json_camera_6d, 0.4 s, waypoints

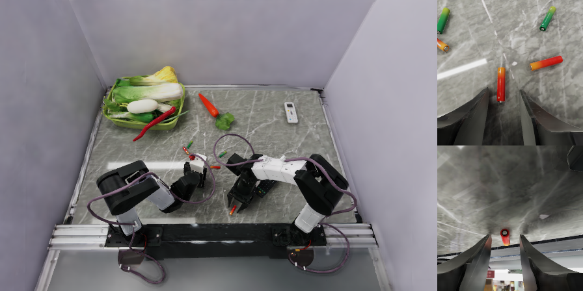R 67 241 957, -16 67 73, 84 48 -25, 38. L -80 109 1028, 29 -55 78, 94 29 -15, 39. Camera 953, 2 -52 -85
{"right": {"position": [0.067, 0.241, 0.957], "rotation": [0.516, -0.569, 0.641, 0.841, 0.480, -0.251], "gripper": 0.038}, "left": {"position": [-0.080, 0.109, 1.028], "rotation": [0.147, -0.782, -0.606, 0.944, 0.293, -0.149], "gripper": 0.039}}

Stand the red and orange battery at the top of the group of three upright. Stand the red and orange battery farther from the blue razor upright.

{"right": {"position": [0.067, 0.241, 0.957], "rotation": [0.524, -0.566, 0.637, 0.837, 0.480, -0.262], "gripper": 0.000}, "left": {"position": [-0.080, 0.109, 1.028], "rotation": [0.145, -0.782, -0.605, 0.943, 0.294, -0.154], "gripper": 0.000}}
